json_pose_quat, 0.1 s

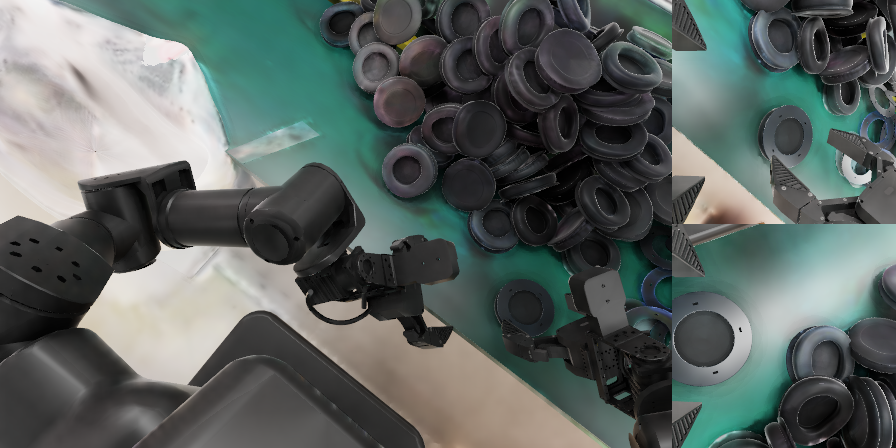R 413 -176 37, 21 38 -90, 87 -50 -1, 108. L 339 -42 71, 46 -45 -77, -71 -71 0, 108. Camera 149 25 793, 23 18 -96, 62 -78 0
{"right": {"position": [0.413, -0.176, 0.037], "rotation": [0.114, -0.844, -0.488, -0.192], "gripper": 0.108}, "left": {"position": [0.339, -0.042, 0.071], "rotation": [0.131, 0.868, -0.359, 0.316], "gripper": 0.108}}

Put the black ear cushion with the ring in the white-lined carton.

{"right": {"position": [0.413, -0.224, 0.059], "rotation": [0.111, -0.844, -0.487, -0.195]}, "left": {"position": [0.340, -0.044, 0.071], "rotation": [0.131, 0.868, -0.358, 0.317]}}
